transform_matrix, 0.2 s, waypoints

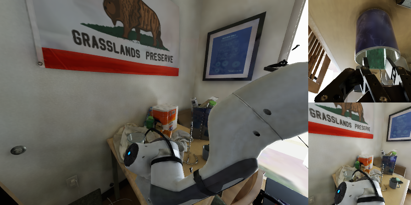R 509 251 102, 0 -64 -77, 100 0 0, 35. Camera 259 574 591, 77 -60 -22, -61 -79 2
matrix: 0.003 1.000 0.004 0.509 0.765 0.000 -0.644 0.251 -0.644 0.005 -0.765 0.102; gripper: 0.035

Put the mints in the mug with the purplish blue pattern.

matrix: 0.000 1.000 0.004 0.509 0.765 0.003 -0.644 0.251 -0.644 0.003 -0.765 0.102; gripper: 0.000
